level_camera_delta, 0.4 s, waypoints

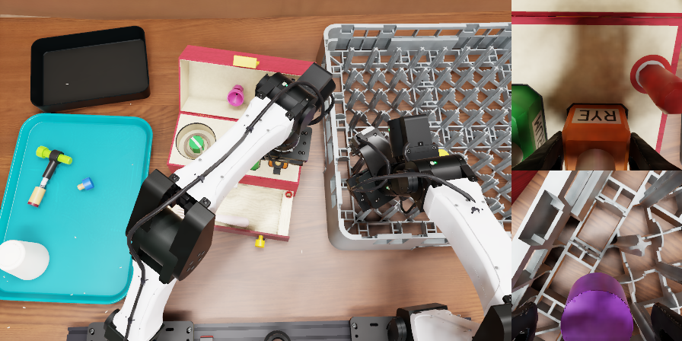R 225 804 261, -18 94 28, 86 1 51, 67. L 51 790 312, 1 100 6, 99 0 -15, 37. Camera 907, 1 94 33, 100 -1 0

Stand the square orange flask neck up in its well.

R500500500500500500501 L500510500500500501495
